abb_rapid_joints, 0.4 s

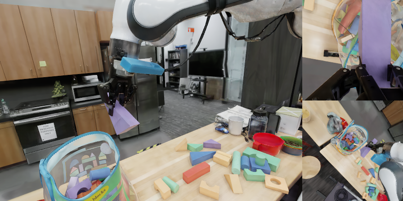R joints 49 11 -7 -90 6 116 27, 491 475 426, 13 23 -97, -24 95 19, 32. Camera 59 635 585, 79 -55 -28, -59 -81 -7
MoveAbsJ [48.9,10.6,-6.9,-90.0,6.2,115.6,27.0], vmax, fine, tool0;
g_MoveTo 32.0;

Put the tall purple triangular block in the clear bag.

MoveAbsJ [51.7,26.8,-5.8,-69.6,5.2,106.3,38.5], vmax, fine, tool0;
g_MoveTo 0.2;
